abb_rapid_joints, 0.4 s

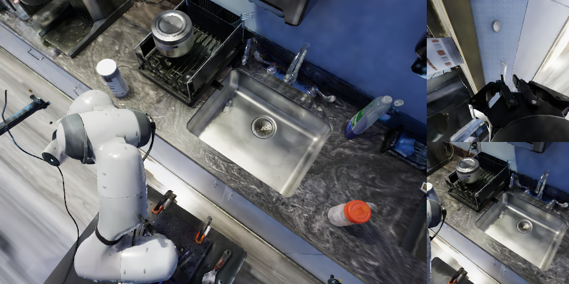R joints 30 55 39 -114 -130 117 62, 340 578 128, 76 31 -57, -61 2 -79, 31. Camera 146 -168 1240, 30 19 -93, 52 -85 0
MoveAbsJ [30.3,55.1,39.4,-114.4,-129.7,116.7,61.9], vmax, fine, tool0;
g_MoveTo 30.8;

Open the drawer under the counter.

MoveAbsJ [31.2,57.0,39.0,-111.5,-130.8,116.8,61.3], vmax, fine, tool0;
g_MoveTo 31.3;
